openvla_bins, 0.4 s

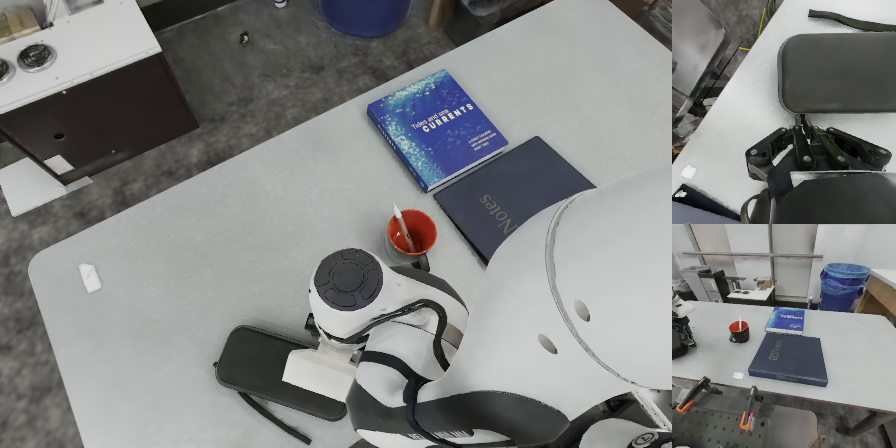R 15 207 716, 1 45 89, -95 -27 14, 6. Camera 768, 0 -39 -92

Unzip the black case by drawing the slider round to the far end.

116 125 130 130 129 128 0
